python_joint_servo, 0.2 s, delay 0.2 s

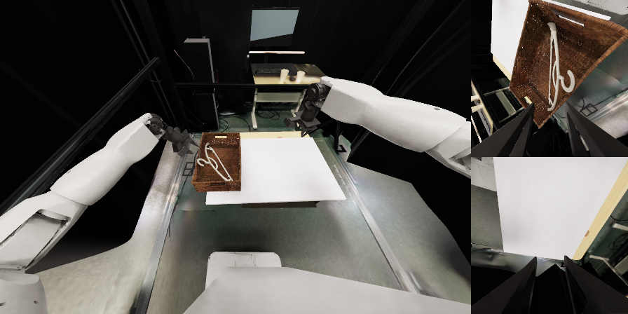R joints -84 -50 88 87 7 -21 87, 660 -260 293, 5 -5 -100, 96 28 3, 45. L joints 39 58 -42 -93 -11 -39 69, 604 276 226, 11 -54 -84, -46 72 -52, 47. Torso joints -380. Camera 161 61 744, 60 0 -80, 1 -100 0
right.servo_j([-1.462, -0.869, 1.534, 1.519, 0.129, -0.375, 1.511])
right.gripper.move(0.045)
left.servo_j([0.677, 1.011, -0.730, -1.616, -0.184, -0.683, 1.196])
left.gripper.move(0.047)
torso.move(-0.380)

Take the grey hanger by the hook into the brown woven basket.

right.servo_j([-1.467, -0.865, 1.532, 1.512, 0.127, -0.371, 1.518])
left.servo_j([0.713, 1.030, -0.722, -1.630, -0.128, -0.674, 1.247])
left.gripper.move(0.049)
